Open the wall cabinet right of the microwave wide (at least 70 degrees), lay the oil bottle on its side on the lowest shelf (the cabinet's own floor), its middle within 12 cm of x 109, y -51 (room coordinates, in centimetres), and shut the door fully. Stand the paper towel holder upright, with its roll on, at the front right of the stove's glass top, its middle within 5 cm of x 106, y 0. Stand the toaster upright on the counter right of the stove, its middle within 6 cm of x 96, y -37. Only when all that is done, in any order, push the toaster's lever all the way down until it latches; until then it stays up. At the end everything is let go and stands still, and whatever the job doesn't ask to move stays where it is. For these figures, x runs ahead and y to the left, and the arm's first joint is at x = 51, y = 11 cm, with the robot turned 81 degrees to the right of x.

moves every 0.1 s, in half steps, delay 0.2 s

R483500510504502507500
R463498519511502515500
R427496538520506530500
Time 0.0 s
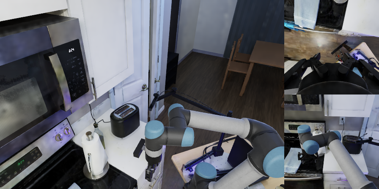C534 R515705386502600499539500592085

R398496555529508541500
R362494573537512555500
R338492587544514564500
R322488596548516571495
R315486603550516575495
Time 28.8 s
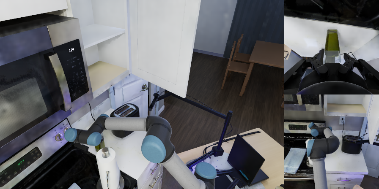C534 R425747482529574561409501542084

R501492506
R502490503501500502460
R501488502501500502460
R501488502501500502460
R501490502
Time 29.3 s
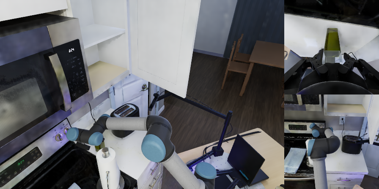C534 R425747484529574561409501542084

R501494502501500502460
R501498502500500500460
R500500500500500500460
R498500501500500500460
R498488501500500500460
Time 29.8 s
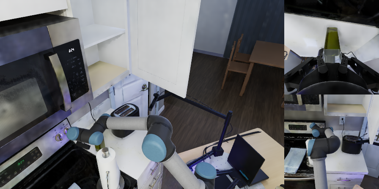C534 R425746484528574561409500542053

R498476501
R498468501
R498462501
R497468499
R497476499
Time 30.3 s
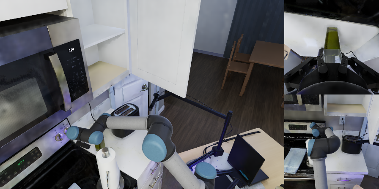C534 R426744484528574561409501542053

R497484499
R497490499
R497492499
R497494499
R498496501
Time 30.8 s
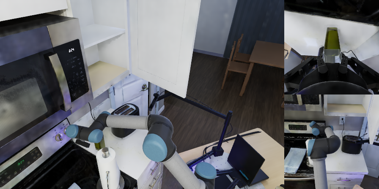C534 R425742484528574561409501542053

hold
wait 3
R510482497501506509490
R519464496504510519490
R541428490507520535490
R560400488510526550490
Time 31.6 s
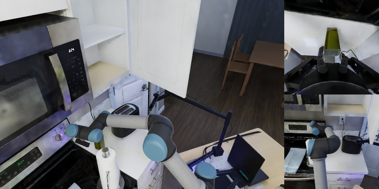C534 R426740484527575561409498543053

R588372481514532564490
R609354473516536572490
R625342469518538575490
R633336467517540578490
R635332466516540576490
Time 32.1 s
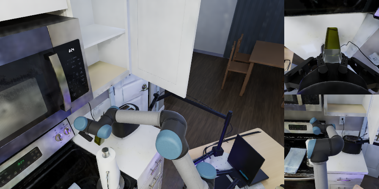C534 R435724482516576562419473553053

R634330468514540575490
R631326470510538573490
R628322474507538572490
R623318477505538573490
R618316480504538574490
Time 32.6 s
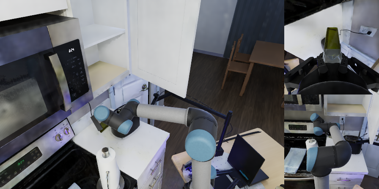C534 R456694477497573568453439564053

R610310487504540574490
R602306492503542577490
R586302505505544580490
R572296516507546584490
R545306534507548584490
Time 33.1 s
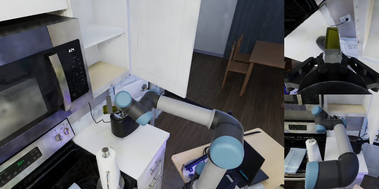C534 R473665474484568572493427568053

R522316550506548582490
R491346568503548577490
R468372584500548572490
R434412610493550567490
R409444629485554566490
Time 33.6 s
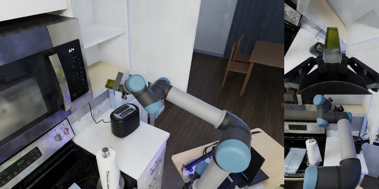C534 R478637481476557579541432561053

R385480648479554563490
R368508660473554562490
R357532668469552558490
R352546671468550556490
R350556672465548555490
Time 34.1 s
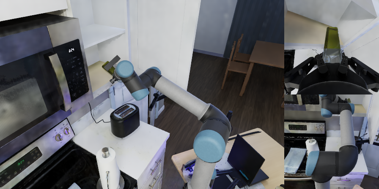C534 R463630500479556580575457550053

R349560673466546557490
R352558671465542560490
R356554669466540561490
R373546652469534558490
R390542633473528553490
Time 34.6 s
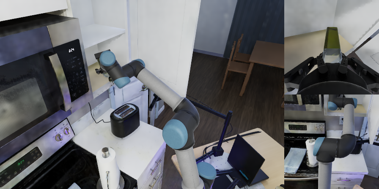C534 R441636525479563575594491534053

R419548600480520542490
R443556573486514531490
R463562547490508519490
R478564529494506510490
R485554518496502505490
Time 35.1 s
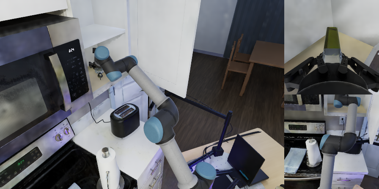C534 R428641541472565571596517522053

R491540512
R495524507498500501527
R498514504500500500527
R499510503500500500527
R499508503500500500527
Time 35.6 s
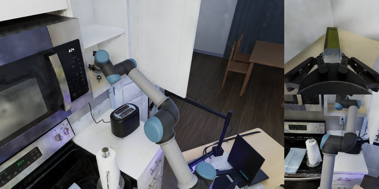C534 R426647543472566570596519521053

R499506503500500500527
R499506503499500498512
R498506501
R498506501
R498506501
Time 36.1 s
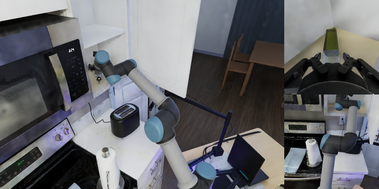C534 R426647543471565570596519521080

R498506501
R497506502
R497506502
R498504501
hold
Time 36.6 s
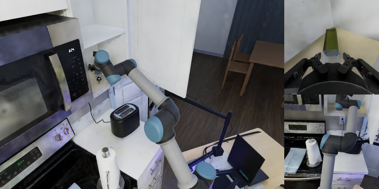C534 R426647543472566570596519521080

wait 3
R507486484
R511472468
R531456438500492496500
R548444412498484489500
R580446379497470479500
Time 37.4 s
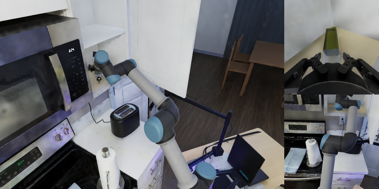C534 R427646542472566570596518521080

R603450355496458470500
R628460338495450464500
R644466331493446460500
R657472328491446461492
R667476329490446462492
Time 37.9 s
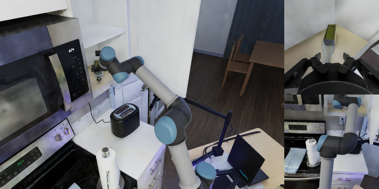C534 R440640523469572563592506538080

R674478334489446465484
R678480337489444465484
R681482342488444468480
R685484344487442470483
R689488351484442472479
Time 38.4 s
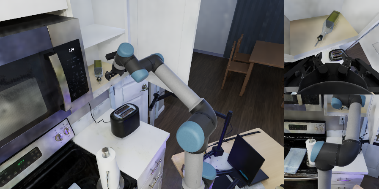C534 R465637499469581550577491563068

R692490356481440476482
R696492363479438480478
R700496370477436481481
R704498377475434485477
R707502382474432487481
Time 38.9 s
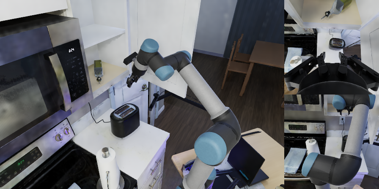C534 R494635478468589532552489585047

R708506388473430490476
R710510392475430493480
R707512403477430497476
R705514411481430499479
R702514429484432505478
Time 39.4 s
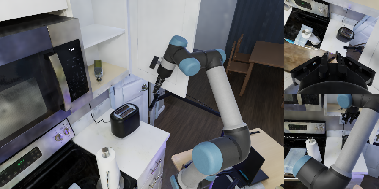C534 R526637463469595507518499598021

R704514444486432508483
R704516474493434516489
R711516500497434523493
R703516544503440533500
R698518582507446540500
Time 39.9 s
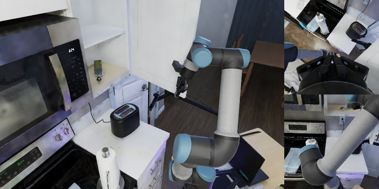C534 R553640457468594491489506599001

R677520629507454547500
R651524664506462550500
R604528687502470547499
R562532702500476544499
R513534694494478538499
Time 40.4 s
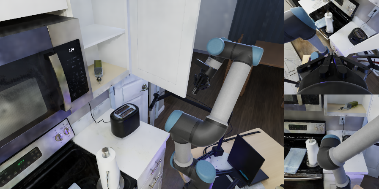C534 R578643473453586482464499593001

R475534681491480533499
R433532648487478529499
R403528619485478525499
R374522578481476523499
R358518546478476522499
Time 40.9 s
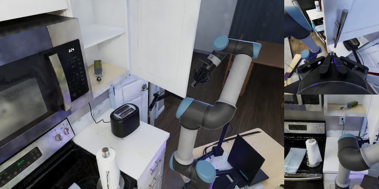C534 R577648500440575472454496589001

R369512521481478518499
R386508504483482515499
R422502497489488509499
R451500496491492505499
R473498497495496503499
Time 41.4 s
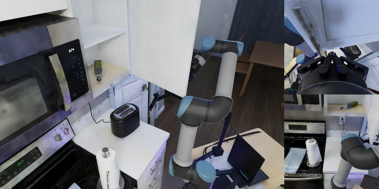C534 R559650506437566458444499583001

R486498499
R493498500
R495498499
R497498499
hold
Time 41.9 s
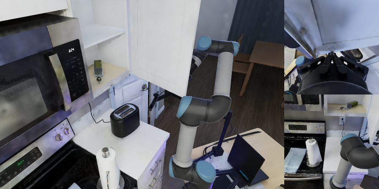C534 R556650505437564456443501582001

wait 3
R494500494
R489502488
R483502482502502499499
R478502478
R471502470502506499499
R465502463500510500499
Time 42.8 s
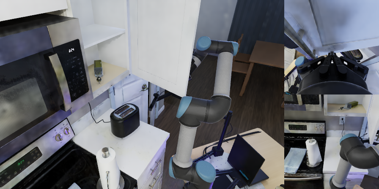C534 R554650504437564456443500582001

R449502448500516500499
R437502435500522500499
R412500419500530500499
R392500405500536500499
R367500399500542500499
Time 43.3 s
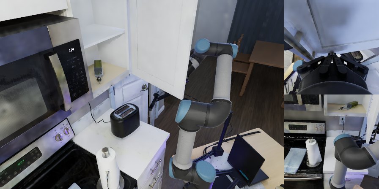C534 R548651499435564460448500586001

R352502396500546500499
R338502400501548502499
R330502407501548502499
R325502417501548502499
R321500426501548502499
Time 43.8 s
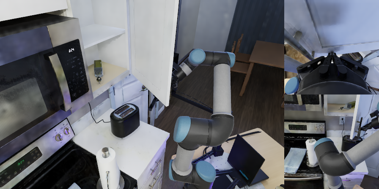C534 R526651483427565478471500596001

R321500439499546503499
R322498448499546503499
R317498460499546503499
R311496469499548503499
R304498482500550504499
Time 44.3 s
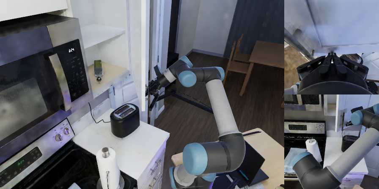C534 R502651476425566494493500600001

R298498495500552504499
R295498510500552504499
R296498523500552504499
R311498533500550504499
R325498541500546504499
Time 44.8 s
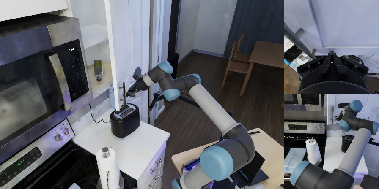C534 R471651475426566515520500598001

R349498543501540502499
R370500543501536502499
R399500538501528502499
R421500532501522502499
R449500523501514502499
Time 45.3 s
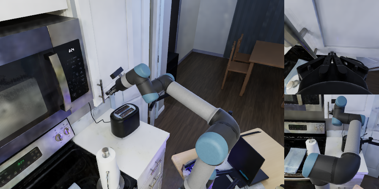C534 R449651480430565530539500592001

R470500515500510500499
R484500509
R493500504
R497502502
hold
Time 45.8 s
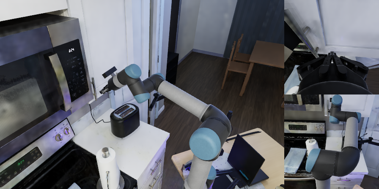C534 R441651483432564535546501589001

hold
hold
hold
hold
hold
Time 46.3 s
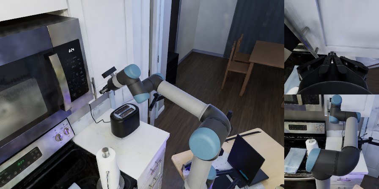C534 R441651484433565536547500588001

R511490496
R523480489
R532486491500508500499
R537494492502516499499
R547524501502534499514
R553554508502550499500
R564596523503570498509
R573628534503586498509
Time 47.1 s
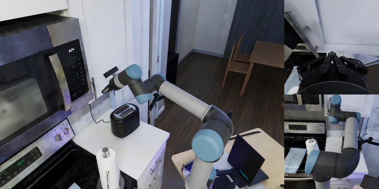C534 R446651483436565542555500584001

R573656550506596499506
R571674563507602500500
R563684572511604503508
R556692581514606504509
R548694587516606504512
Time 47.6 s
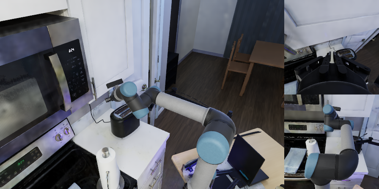C534 R456673491463564567587498550013

R543694593517606506510
R532686604519606505512
R522680614518606503510
R509662627516606500510
R497646638515606498508
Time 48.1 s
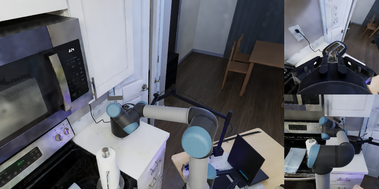C534 R462701505505558581600499496024

R495614635512598497505
R494588626511590496500
R498560600510572497500
R503542577507556496500
R506524550505536497500
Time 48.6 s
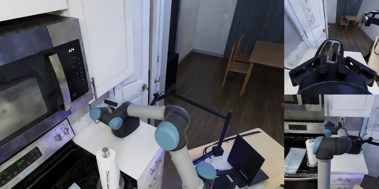C534 R461720524545553572585500447032

R505514529503522498500
R505508516502512499500
R502504508502506499500
R503502505
R502502503
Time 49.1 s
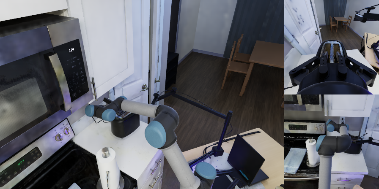C534 R461723530556551565575500434032

R502502503
hold
hold
hold
hold
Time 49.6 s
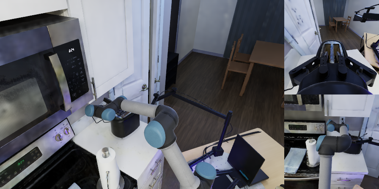C534 R462723531557551565575500434032

hold
R510506510
R519514521
R532530535
R541542543500498500500
R539544540
R535544533
R525530523
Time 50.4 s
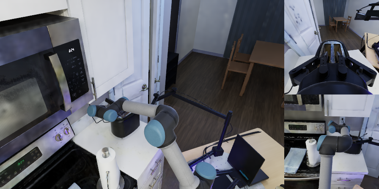C534 R465728535557551565575500434032

R516516512
R510506506
R505502501
R504500500500500500467
R503498498500500500467
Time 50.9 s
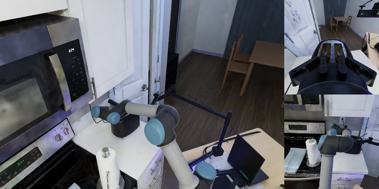C534 R468732538556551565576500435032

R503498498500500500467
R502496499
R502496499500500500477
R500496500500500500484
R500496500500500500484
